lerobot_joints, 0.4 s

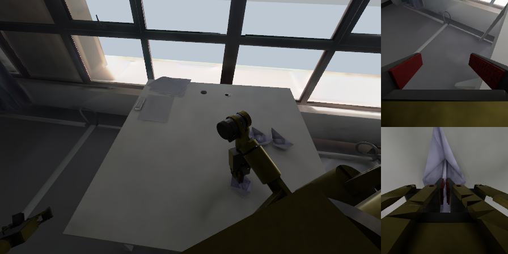R joints -81 101 -103 103 -12 -125 17, 339 -409 73, -17 -7 -98, 13 99 -10, 4. L joints -78 -89 105 -106 18 49 -21, 554 433 67, 73 2 -68, 1 -100 -1, 83. Torso joints 295. Base. Head -24 46. Camera 56 -26 845, 64 -29 -71, -41 -91 0
{"right_j1.pos": -81.0, "right_j2.pos": 101.3, "right_j3.pos": -103.0, "right_j4.pos": 102.8, "right_j5.pos": -12.5, "right_j6.pos": -124.6, "right_j7.pos": 17.5, "right_grip.pos": 5, "left_j1.pos": -77.9, "left_j2.pos": -88.8, "left_j3.pos": 105.3, "left_j4.pos": -105.9, "left_j5.pos": 17.9, "left_j6.pos": 49.2, "left_j7.pos": -21.0, "left_grip.pos": 100, "t1.pos": 295.0, "forward.pos": 0.0, "left.pos": 0.0, "turn_left.pos": 0.0, "pan.pos": -24.1, "tilt.pos": 45.7}

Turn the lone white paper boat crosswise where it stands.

{"right_j1.pos": -85.4, "right_j2.pos": 93.8, "right_j3.pos": -116.7, "right_j4.pos": 108.9, "right_j5.pos": -8.2, "right_j6.pos": -124.5, "right_j7.pos": -2.1, "right_grip.pos": 6, "left_j1.pos": -77.9, "left_j2.pos": -88.8, "left_j3.pos": 105.3, "left_j4.pos": -105.9, "left_j5.pos": 17.9, "left_j6.pos": 49.2, "left_j7.pos": -21.0, "left_grip.pos": 100, "t1.pos": 295.0, "forward.pos": 0.0, "left.pos": 0.0, "turn_left.pos": 0.0, "pan.pos": -24.0, "tilt.pos": 45.7}
